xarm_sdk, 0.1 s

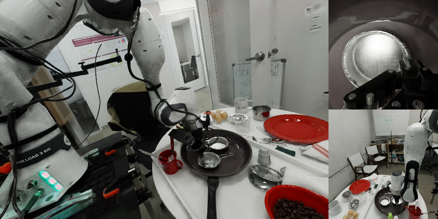R 495 -7 33, 1 -6 -100, -16 99 -6, 6. Camera 228 -453 506, 31 88 -35, 87 -41 -26
arm.set_servo_cartesian([495.2, -6.6, 33.2, -176.7, 0.1, -170.7])
arm.set_gripper_position(62)

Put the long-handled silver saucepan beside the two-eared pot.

arm.set_servo_cartesian([499.2, -7.4, 32.2, -176.0, 0.2, -172.2])
arm.set_gripper_position(0)
